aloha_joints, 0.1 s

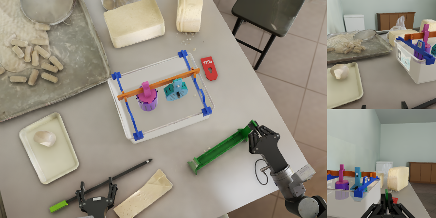R joints -43 15 10 -97 27 -50 22, 319 -293 123, 94 18 28, 18 -98 0, 4. L joints 45 14 8 -118 -4 -1 -1, 341 162 49, 92 -23 -31, -24 -97 0, 70. Camera 181 27 968, 30 -12 -94, -38 -93 0
[0.779, 0.239, 0.136, -2.058, -0.071, -0.014, -0.016, 1.00, -0.757, 0.270, 0.166, -1.686, 0.479, -0.877, 0.388, 0.06]

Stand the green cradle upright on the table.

[0.778, 0.243, 0.134, -2.057, -0.072, -0.016, -0.024, 1.00, -0.757, 0.269, 0.168, -1.686, 0.479, -0.875, 0.391, 0.00]
